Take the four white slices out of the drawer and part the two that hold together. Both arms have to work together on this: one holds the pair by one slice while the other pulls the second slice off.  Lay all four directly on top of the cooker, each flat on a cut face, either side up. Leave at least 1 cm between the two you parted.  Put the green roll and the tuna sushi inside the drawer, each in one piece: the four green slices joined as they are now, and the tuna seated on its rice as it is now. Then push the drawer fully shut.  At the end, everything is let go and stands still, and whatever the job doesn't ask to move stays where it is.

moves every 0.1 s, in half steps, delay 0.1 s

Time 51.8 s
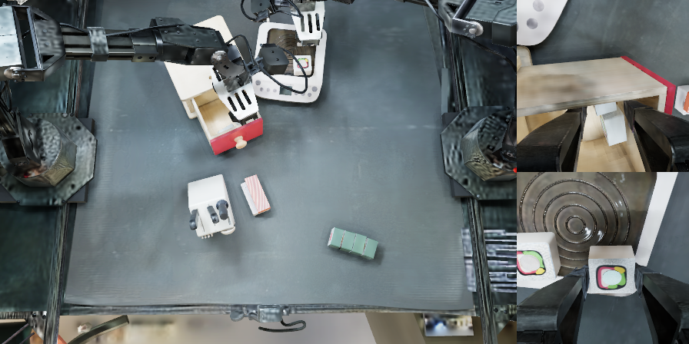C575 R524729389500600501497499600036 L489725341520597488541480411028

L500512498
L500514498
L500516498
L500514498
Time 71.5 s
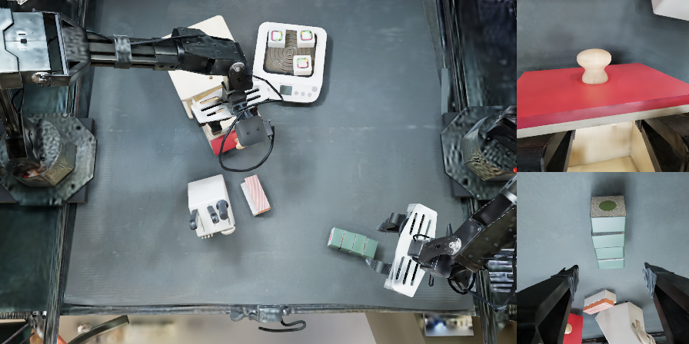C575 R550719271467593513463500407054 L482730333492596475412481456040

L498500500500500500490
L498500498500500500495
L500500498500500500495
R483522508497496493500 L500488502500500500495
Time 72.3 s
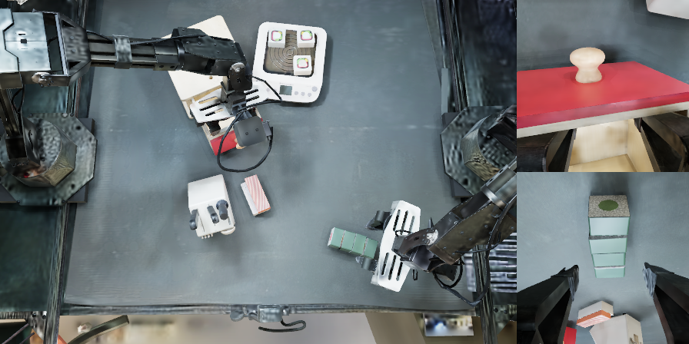C575 R546725273472595510467500406054 L481729333490596474412479457039

R483540508497498493500 L511402508501498494500
R488540510 L513394508503498492500
R495538509 L511394508503498492500
R501536508 L511394506501498492500
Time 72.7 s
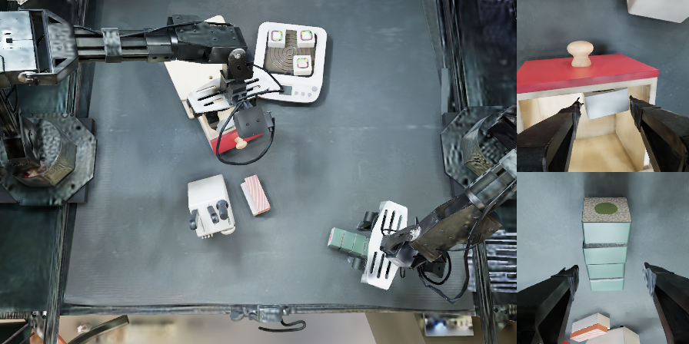C575 R543731272474596507469499405054 L481715334489596475412479457039

R504528511 L519402521516498498500
R504516513 L529410535530498502500
R504512513 L536426544540500506500
R504510513 L538444546543500510500
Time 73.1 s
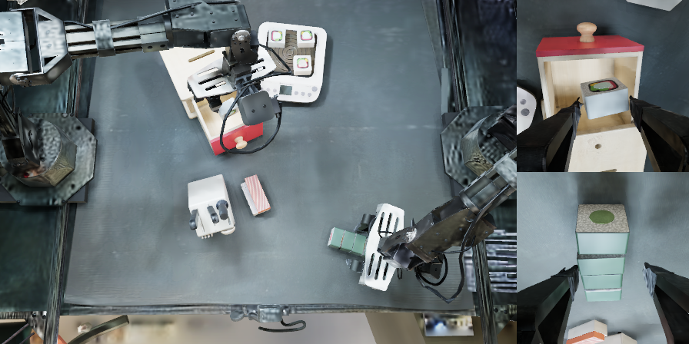C575 R543733272474596507469498405054 L485701339487598489413483454039

R504510513 L539456552547498511500
R504510513 L538458554547498511500
R502506510 L538470554547498511500
R503504507 L537476552547498511500
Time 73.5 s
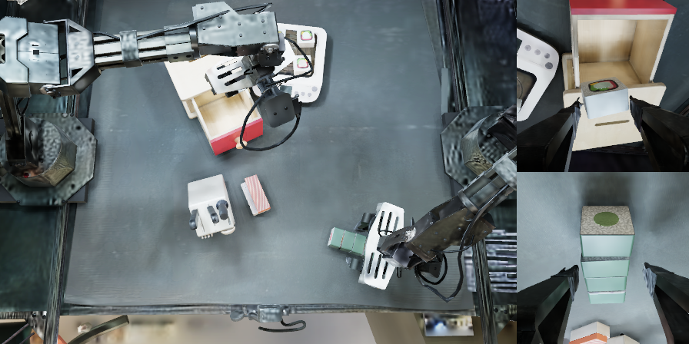C575 R544734273475596508468499405054 L491696348478596516414488450039

R502502502 L537490552547498509500
L536500554547496509500
L536514554547496509500
L534524554547496511500
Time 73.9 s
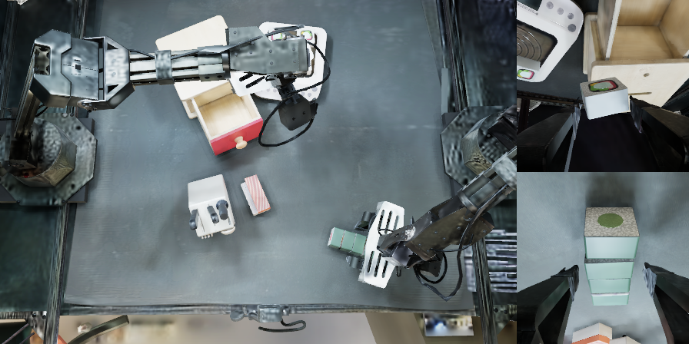C575 R544734274475596508468500405054 L496699356470586541415495447039

L535534552547498509500
L535540550545498509500
L527524534532498503500
L526520532530498502500
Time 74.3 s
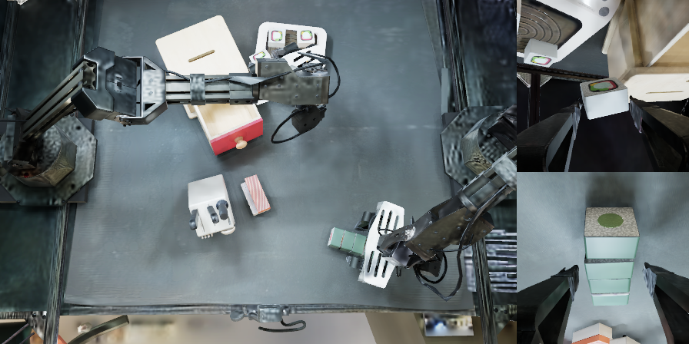C575 R544734274475596508468500405054 L501708364462571560415500447039

L524516532530498500500
L524520530528498502500
L519508523522498499500
L515504518516498498500
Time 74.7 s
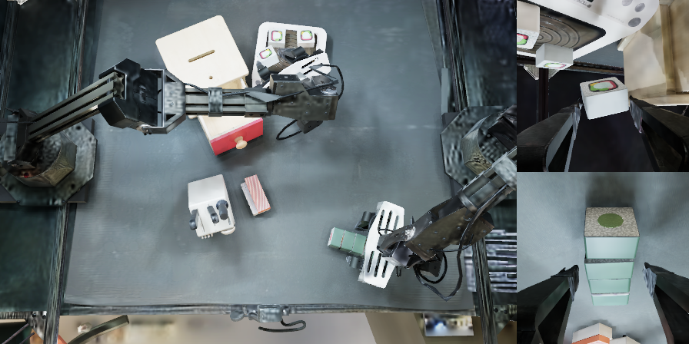C575 R544734274475596508468500405054 L504715369460560569415504447039

L512502514513498496500
L510500512513498496500
L511496510511500496500
L511494510509500495500
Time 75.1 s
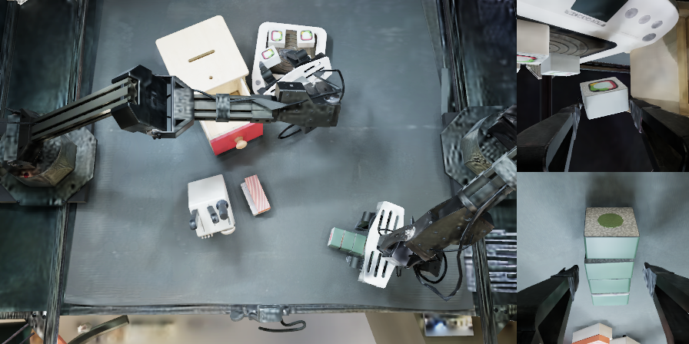C575 R544734274475596508468500405054 L505718370458556572415505447039

L511494508509500493500
L511496508509498493500
L511492508509498493500
L509486505507498493500
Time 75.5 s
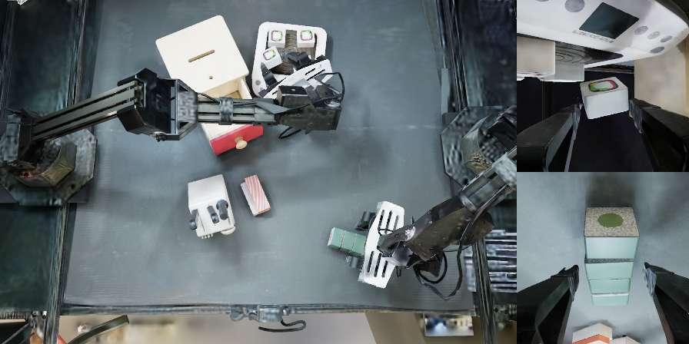C575 R544734274475596508468500405054 L506721371458553574415506448039

L505482505505498493500
L506478503505498495500
L506480503505500495500
L506478503505500495500
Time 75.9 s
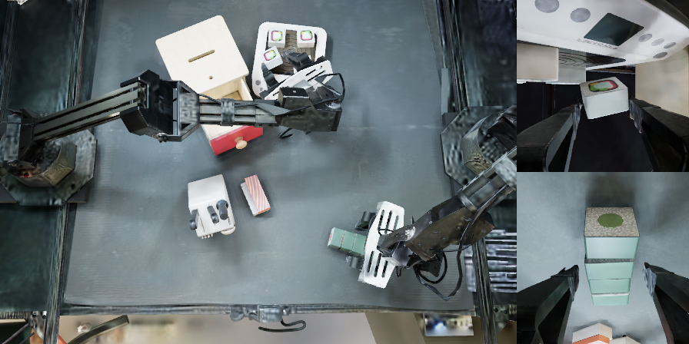C575 R544734274475596508468500405054 L506721372458552574415507447039

L506478503503500494500
L504482501503500494500
L506484501503500494500
L504484501
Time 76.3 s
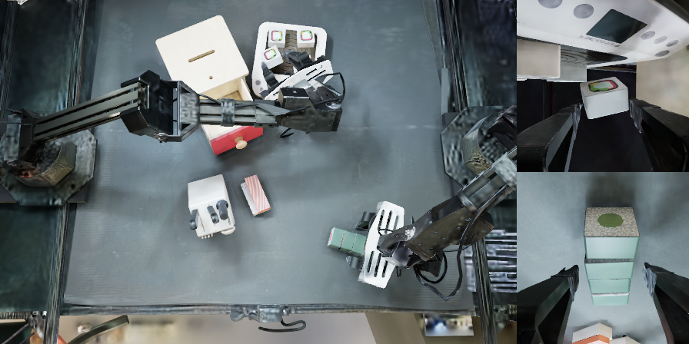C575 R544734274475596508468500405054 L506721372459552575415508448039

L502484500
L502488500
L502490500
L500494500
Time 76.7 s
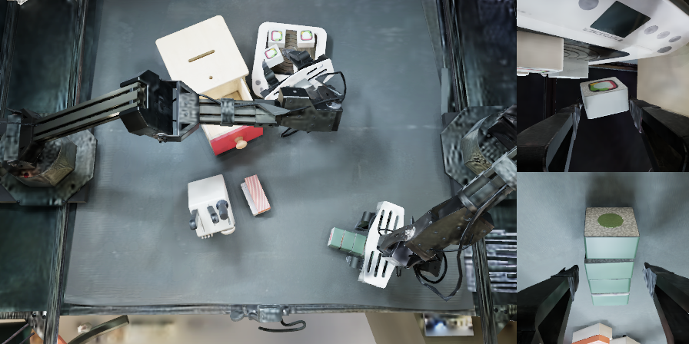C575 R544734274475596508468500405054 L506719372459552575415509448039

hold
hold
hold
hold
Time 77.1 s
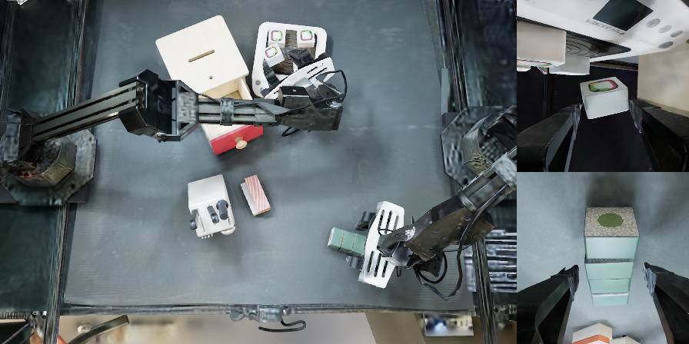C575 R544734274475596508468500405054 L506719372460552575415510448039

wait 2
L498510500
L500516500
L498520500
L498524500
L498528500
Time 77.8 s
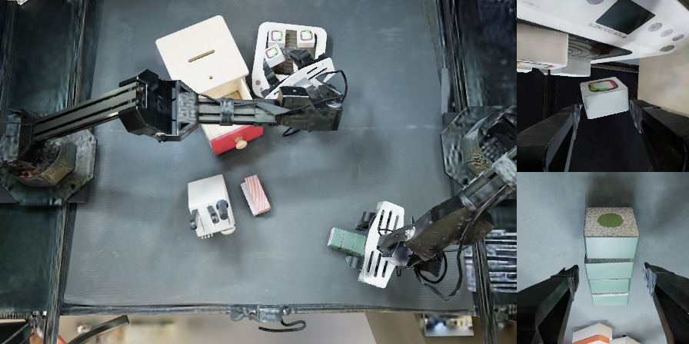C575 R544734274475596508468500405054 L507719372460552575416511448039

L498532500
L496532499
L494530499
L494530499499500506500
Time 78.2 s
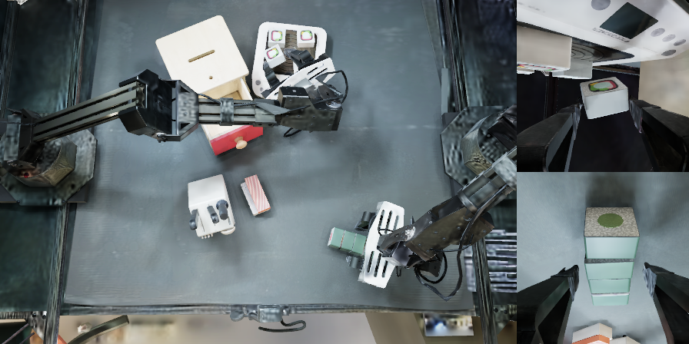C575 R544734274475596508468500405054 L507720372461553575416513448039

L494526499499500506500
L494526499499500506500
L496524499499500506500
L496520499
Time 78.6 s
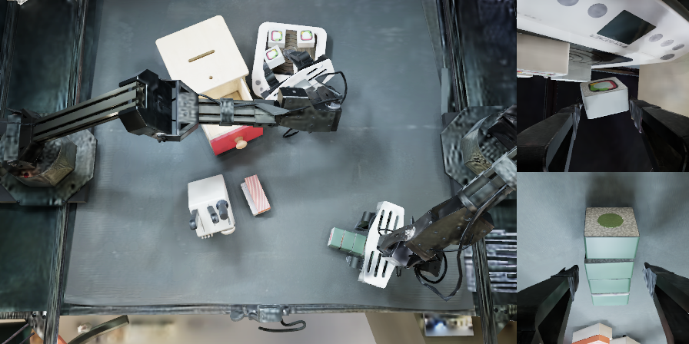C575 R544734274475596508468500405054 L507721372461553575416512448039

L496516499
L498508500
L500506500
hold
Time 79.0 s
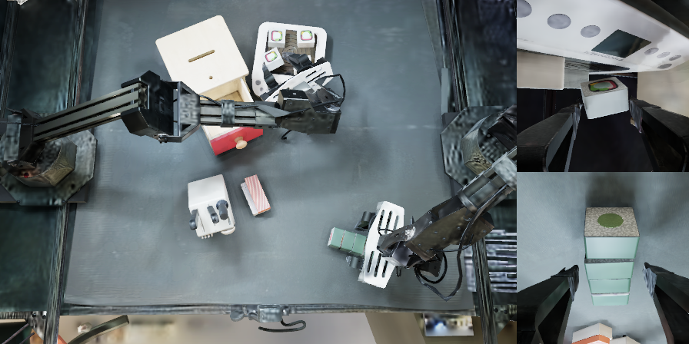C575 R544734274475596508468500405054 L506723372460552575415510448039

hold
hold
hold
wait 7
R500500500500500500494 L500500500500500502514
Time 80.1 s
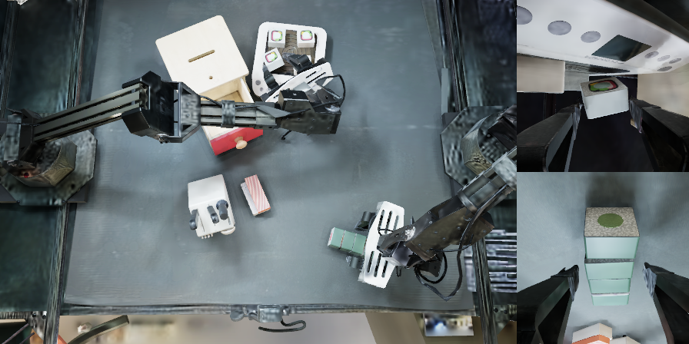C575 R544734274475596508468500405054 L507724372460552575416510448039

R502500500500500500494 L500500500500500502514
R502500500500500500488 L498500500500500502510
R500502500500500498488
R500500500500500500488
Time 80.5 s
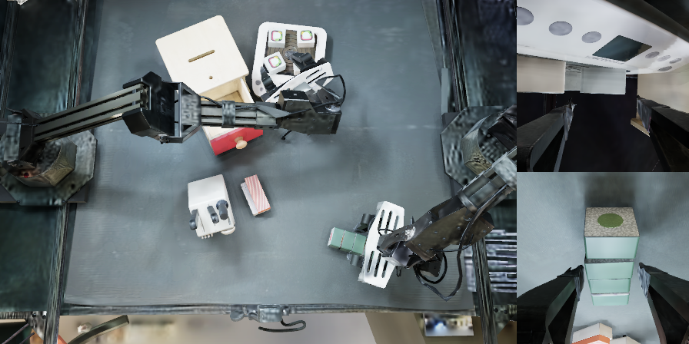C575 R544734274475596508468500405040 L507724372460552575416510447052

R500500500500500500488
R500500500500498500488
R500500498500498500494
R500500500500500500494
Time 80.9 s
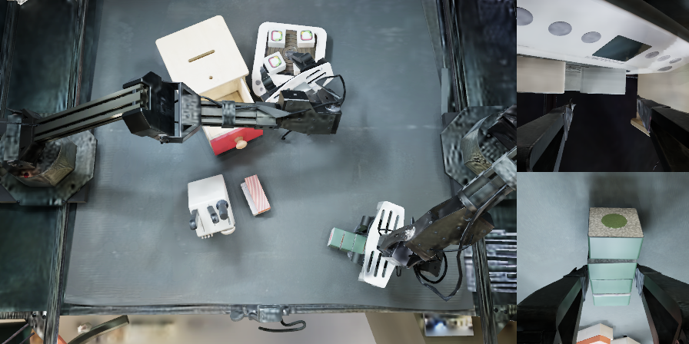C575 R544734274475597508468500405037 L507724372460552575415510448052

R504464501500500500494 L499462496
R507428497498500500504 L497422493498500498500
R481406517490510499500 L471390492496504485500
R456404538481520495500 L447372490494508471500
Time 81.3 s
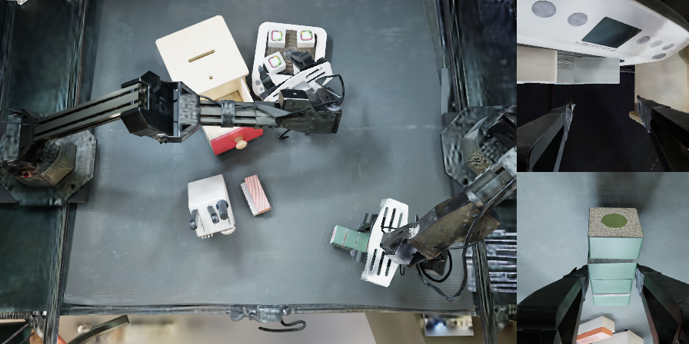C575 R545726274477597508467500405037 L504717371459553575415508448052

R441422554479526495500 L437388491493510469500
R443438554479528495500 L439412491492508474500
R449448543480524497500 L442430493493508479500
R464460525486514500500 L458452494494504483500
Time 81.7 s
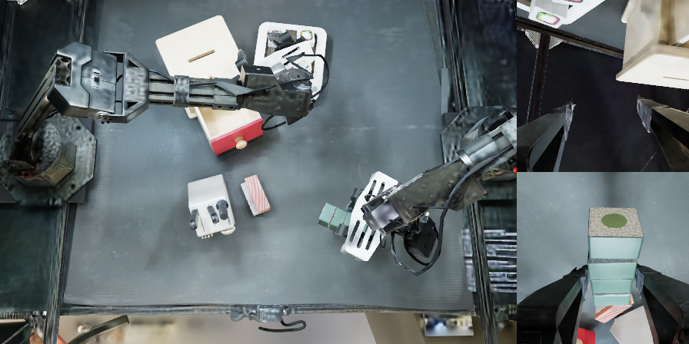C575 R535716284482598500453492412037 L494700369472561574414518452052

R464460527486514500500 L458452496494504483500
R459458532484516498500 L452450495495506481500
R449452543480522497500 L442438495493506477500
R463466533486518498500 L458456498494504483500
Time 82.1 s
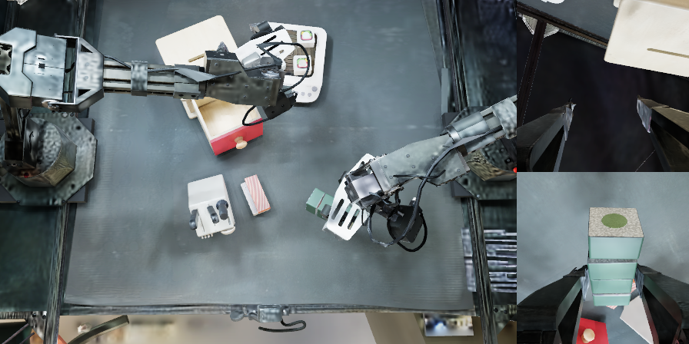C575 R528710290484598493445485418037 L486691368482566573414525455052

R463472531486516496500 L454462497494504483500
R459472530484516496500 L442464495493506481500
R449468541482520495500 L432454494492506474500
R462476535486516496500 L450468497495504481500
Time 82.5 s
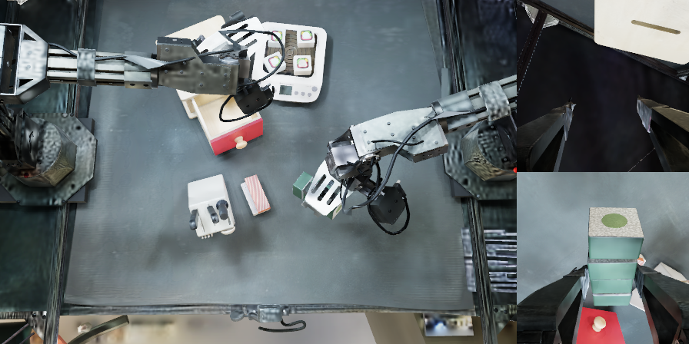C575 R522706296485598487436480426037 L477683367493570571415533458052

R463478533486516496500 L448480496493504481500
R457478532484516496500 L436488496491506478500
R449476541482520495500 L424484495490508474500
R465480533486514498500 L447492500493504481500
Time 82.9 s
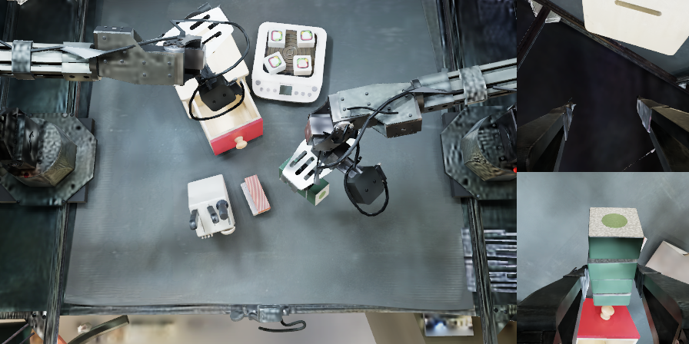C575 R515703303487597480428477435037 L467678365506574567418542462052

R463482533486516498500 L445504500492504483500
R455482534482518495500 L436514498491506480500
R449482543481520495500 L424512497489506476500
R446484549481522495500 L422514494490508474500
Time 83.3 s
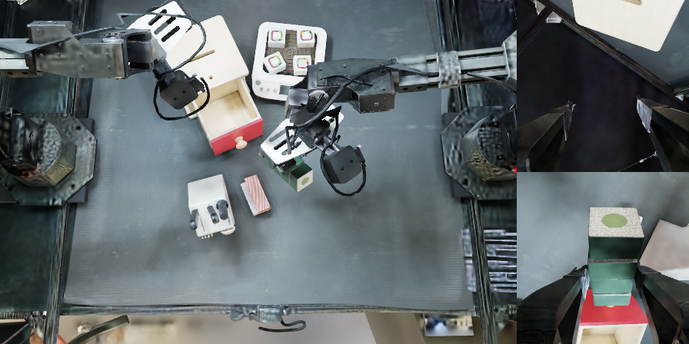C575 R508702309488596473421474444037 L456677364519575563422551463052

R446486549481522495500 L422520492489510476500
R447486545481522495500 L424522493489510476500
R444488548479524495500 L452520497492504487500
R444488548479524495500 L480516501495500495500
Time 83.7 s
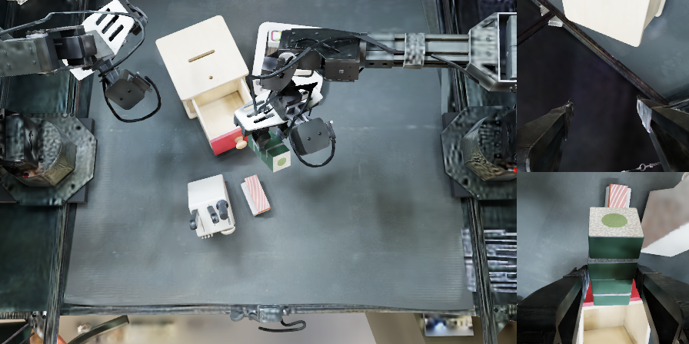C575 R500701317488593466414473456037 L443677363533574559428560466052

R449488545480524497500 L500518502
R468486528488516500500 L504516503
R473486518490512501500 L504516503
R474484514490510499500 L504516503
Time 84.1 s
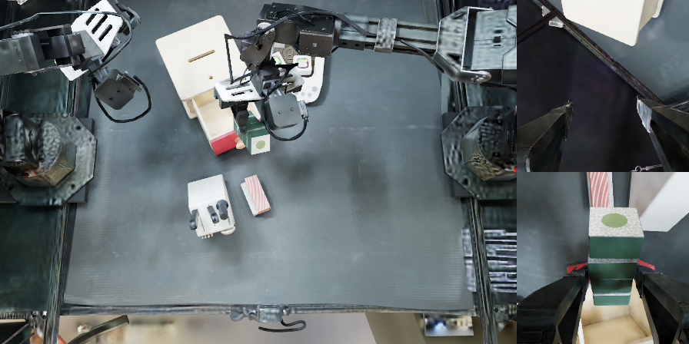C575 R492702324487590458409472470037 L442677362535574558429561466052

R475486519490510499500 L504514503
R479484521490510501500 L502510502
R482484515492510501500 L502506502
R482484511494508501500 L500502500
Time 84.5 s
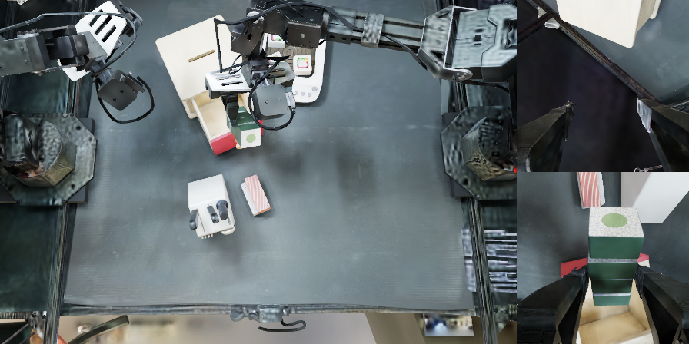C575 R489702327486588455407473476037 L442679363534575557428560465052

R484484510494508501500
R484482510494508501500
R486482512494508501500
R489482508495506503500
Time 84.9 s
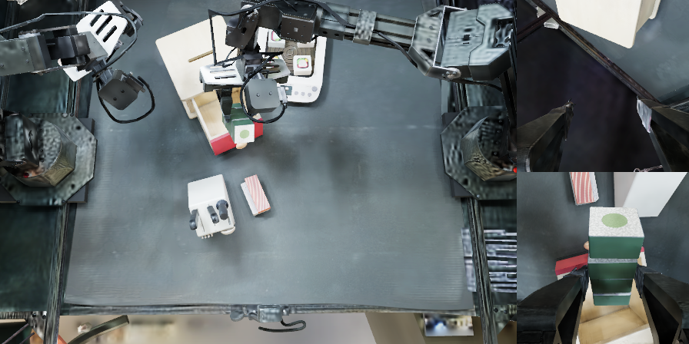C575 R486702329486587453406474480037 L442679363534575557428560465052

R493482503
R496480501
R496480499
R496482499
R496482501
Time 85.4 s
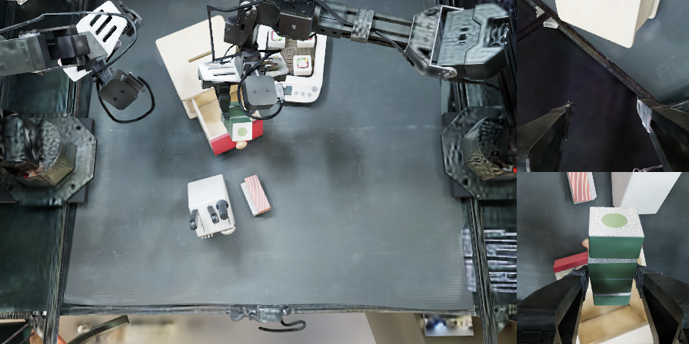C575 R486702330485587453406473480037 L442679363533575557428559464052

R498482502
R498488500
R500490500
R500490500
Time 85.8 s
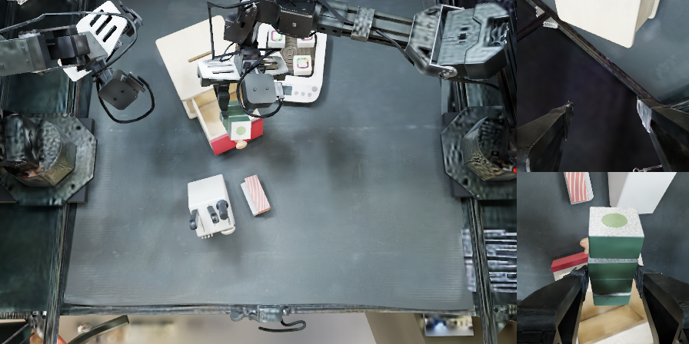C575 R485701330484586452406472482037 L442679363533575557428559464052

R500492500
R500492500
R500492500
R500492500
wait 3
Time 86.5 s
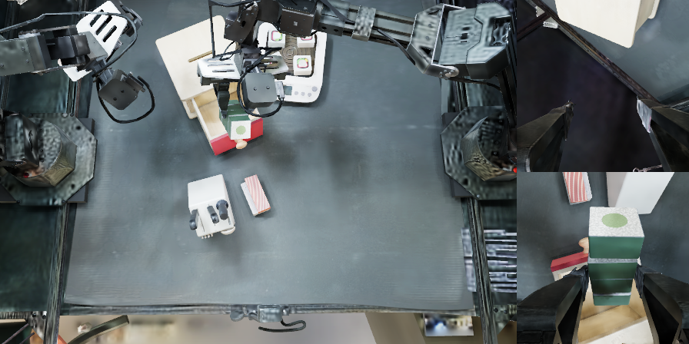C575 R486700330484586452406472481037 L442679363533575557428559464052

hold
R492524515498498498500
R485548530497496495500
R481568544497496493500
R480576550497496491500
R480570550499496494500
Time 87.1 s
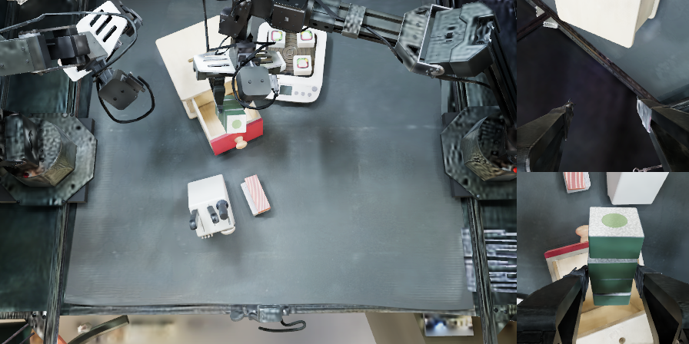C575 R482705336485586451406472481037 L442679363533575557428559464052

R480568550499494494500
R484564536513492494500
R488558525527492494500
R493560517539492496500
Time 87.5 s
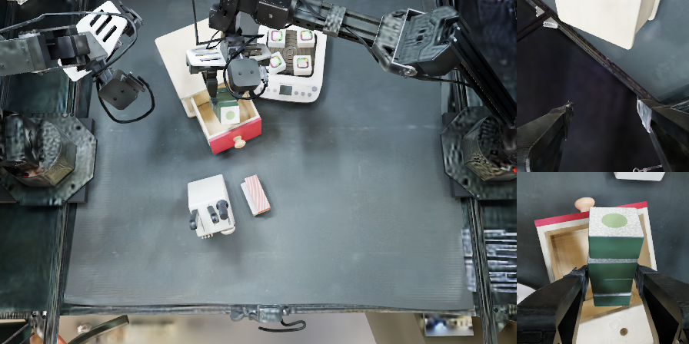C575 R479712341488589456406475475037 L442679363533575557428559464052

R498552512545490499500
R502544502545490499500
R501528492546488501500
R500520484546488501500
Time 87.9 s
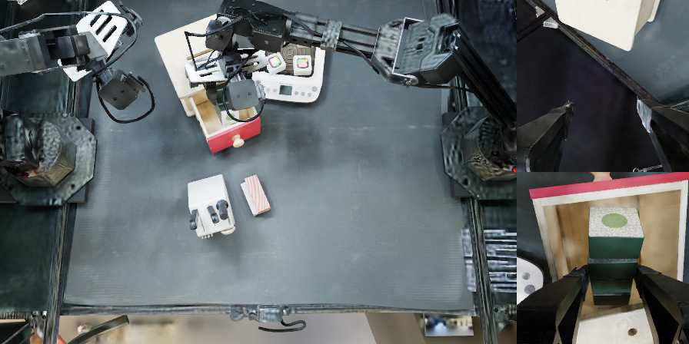C575 R479719345489598481407483466037 L442679363533575557428559464052

R502520486546492501500
R505522491546494501500
R505524493548494503500
R503528492538494500500
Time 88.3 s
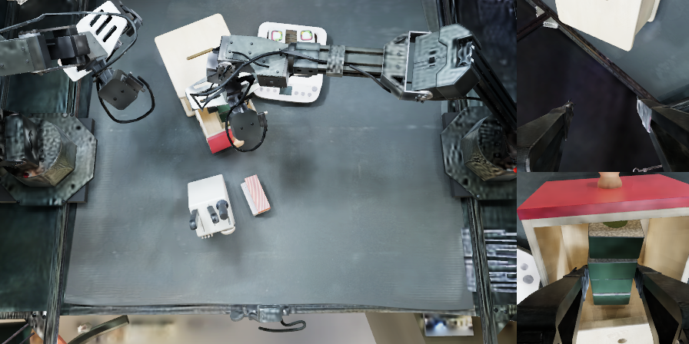C575 R479722344487599507408491461037 L442679363533575557428559464052

R503530492527494496500
R505530497519494495500
R506534499515496494500
R506532499511496494500
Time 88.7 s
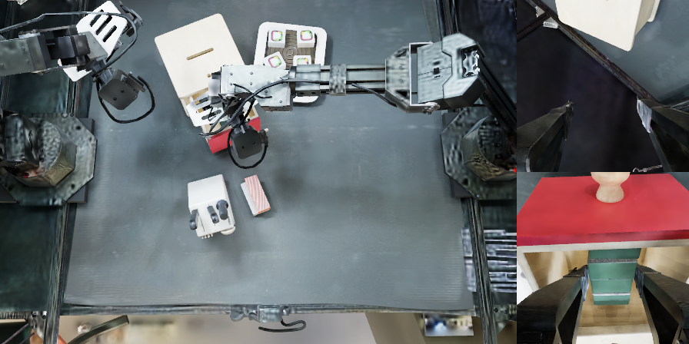C575 R478724343486597519409495459037 L442679363533575557428559464052

R507536497507496493500
R507540493503496492500
R507546493503496492500
R509548493503496492500
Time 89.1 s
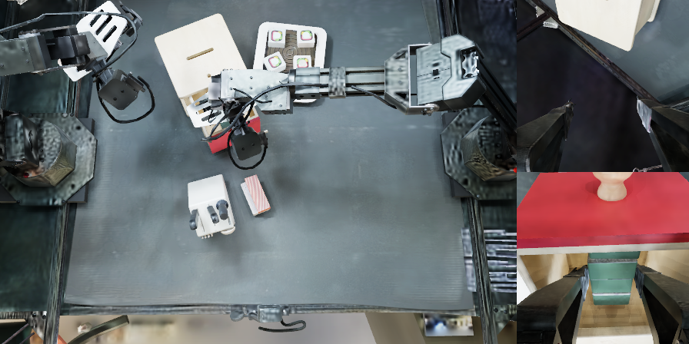C575 R478725344486597521409496459037 L442679363533575557428559464052

R509540495503496492500
R509536493503496492500
R509532493503496492500
R509532493503496492500
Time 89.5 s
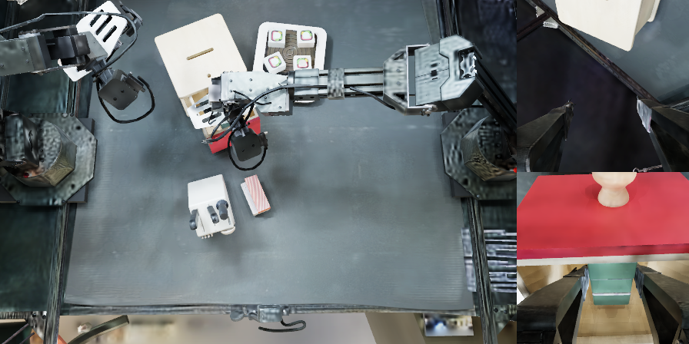C575 R478726344486597521409496459037 L442679363533575557428559464052

R507532493503496492500
R509532493503496492500
R507522493501498494500
R503512496
R502506500
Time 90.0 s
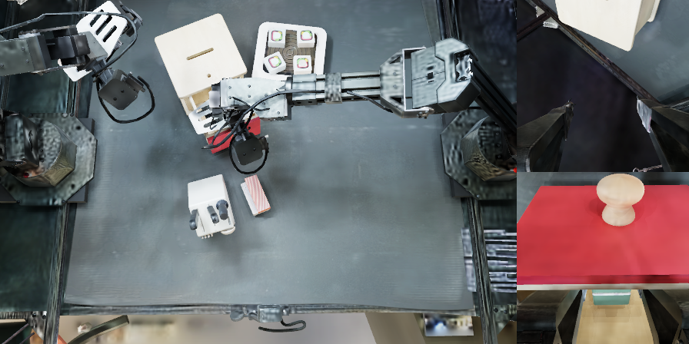C575 R479730343489597522410499457037 L442679363533575557428559464052

hold
hold
hold
R500500502500500500514
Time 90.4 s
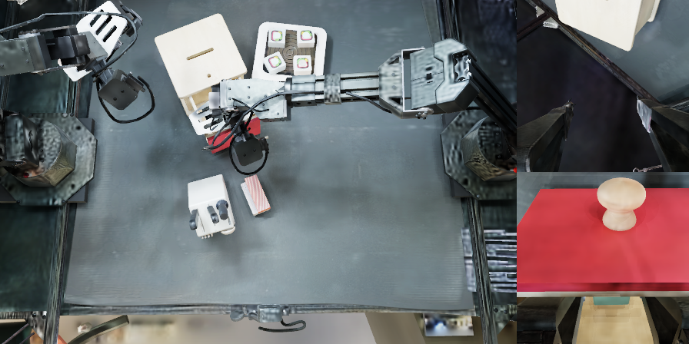C575 R479730343489597522409500457037 L442679363533575557428559464052

R500500500500500500505
hold
hold
hold
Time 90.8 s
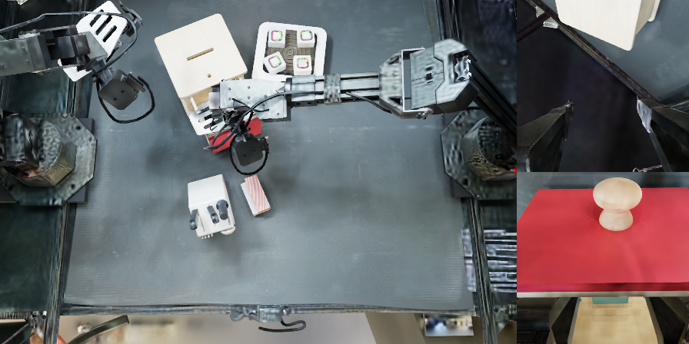C575 R479730343489597522410500457042 L442679363533575557428559464052

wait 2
R500470498
R503442496
R499404494
R495370495
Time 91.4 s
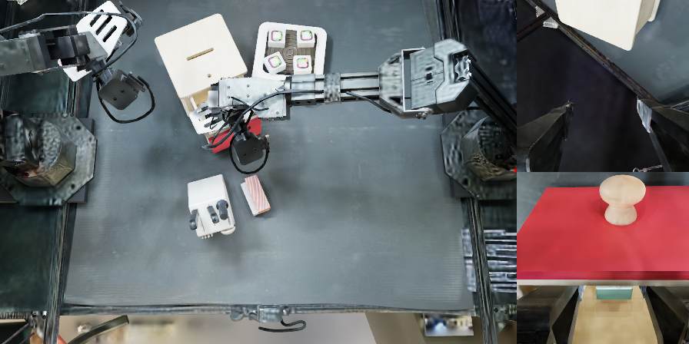C575 R480726343492597522409503458042 L442679363533575557428559464052

R508370463500498512500
R525388429498498516500
R532424410497496518500
R534456406498496516500
